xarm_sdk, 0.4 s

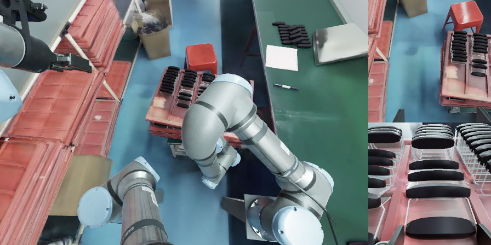R 523 -136 150, 82 -17 -55, -20 -98 0, 87. L 375 364 671, 48 0 -88, 0 -100 -1, 87. Camera 77 1 1010, 40 8 -91, 9 -99 -5
right.set_servo_cartesian([523.1, -135.9, 150.5, 179.7, -56.9, -11.1])
right.set_gripper_position(847)
left.set_servo_cartesian([374.9, 364.0, 671.3, -179.6, -28.9, -0.4])
left.set_gripper_position(844)

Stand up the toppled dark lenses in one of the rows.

right.set_servo_cartesian([543.9, -140.9, 150.1, 179.8, -57.9, -11.2])
right.set_gripper_position(598)
left.set_gripper_position(850)
